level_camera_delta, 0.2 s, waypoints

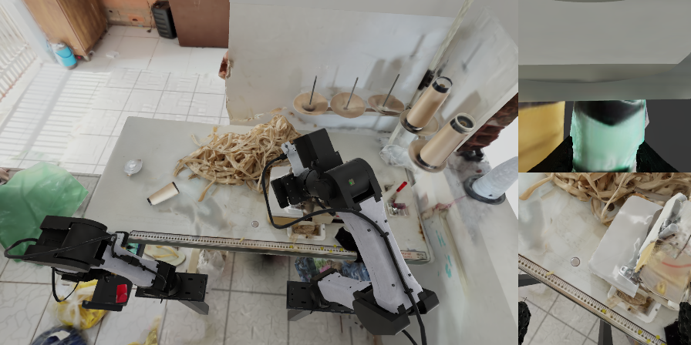R 102 610 342, -22 87 45, 90 0 44, 94. L -430 997 261, 18 88 45, 98 -16 -9, 32. Camera 926, 2 85 52, 100 -3 0

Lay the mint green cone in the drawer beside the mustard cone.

R500500500500500500501 L501492513508496501468
